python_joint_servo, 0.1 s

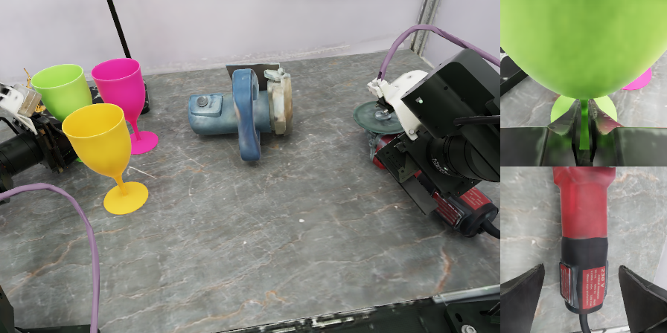R joints 44 48 23 -32 38 2, 197 -257 88, 73 -13 -67, 30 -82 49, 80. L joints 26 127 35 80 65 11, 403 336 33, 77 -63 -7, -64 -77 0, 8. Camera -144 24 441, 73 -2 -68, -6 -100 -4
right.servo_j([0.763, 0.842, 0.405, -0.566, 0.661, 0.035])
right.gripper.move(0.080)
left.servo_j([0.453, 2.218, 0.618, 1.390, 1.141, 0.198])
left.gripper.move(0.008)

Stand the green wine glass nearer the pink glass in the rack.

left.servo_j([0.462, 2.153, 0.611, 1.328, 1.150, 0.202])
left.gripper.move(0.000)
